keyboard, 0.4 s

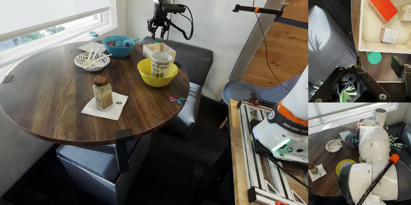R 51 282 883, 1 100 0, -83 0 -56, 58. Camera 371, 7 66 75, 99 -11 0

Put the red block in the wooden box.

> x1
